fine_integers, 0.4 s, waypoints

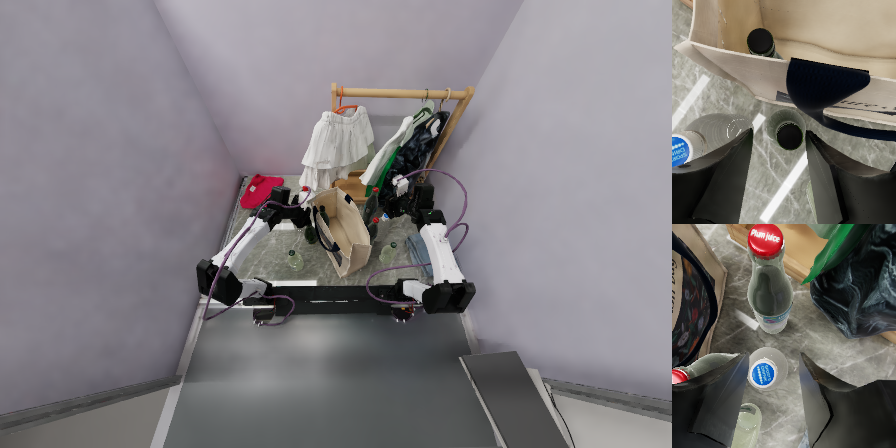R 330 -241 258, 72 43 -54, 54 -84 6, 49. L 303 120 213, 45 -63 -63, -81 -59 2, 50. Camera -171 11 957, 51 -2 -86, -1 -100 2
33035,-24127,25786,-24592,-7680,-13684,4925,30332,12027,21286,22516,-11315,10608,4997

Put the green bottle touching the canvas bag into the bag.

32279,-22909,24543,-23896,-7886,-12970,4986,29929,10920,22684,21422,-11806,11109,4960
